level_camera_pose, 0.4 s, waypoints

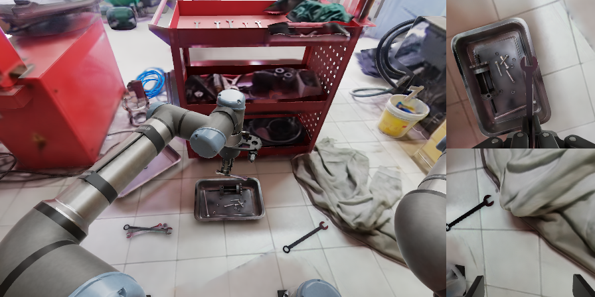R 691 688 352, -38 93 -1, 92 38 3, 88. L 24 643 490, -1 100 -1, -22 -1 -98, 7. Camera 959, 1 73 69, 100 -1 0
R673672338462593499592538503088 L506661372499600499478499402007

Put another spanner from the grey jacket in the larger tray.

L481670399502600500495500400000
